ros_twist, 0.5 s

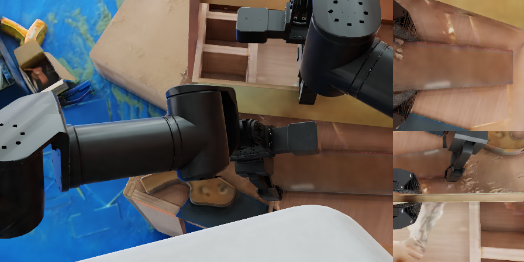R 463 -196 122, -15 -6 -99, 98 -12 -14, 12. L 349 -167 8, -3 -50 -87, -100 5 1, 81. Camera 144 6 922, 30 0 -95, -1 -100 0

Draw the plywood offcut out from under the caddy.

right_twist: {linear: {x: 0.000, y: 0.000, z: 0.000}, angular: {x: 0.00, y: 0.00, z: 0.00}}
right_gripper: {position: 0.000}
left_twist: {linear: {x: -0.004, y: -0.007, z: 0.000}, angular: {x: -0.01, y: 0.00, z: -0.10}}
left_gripper: {position: 0.040}
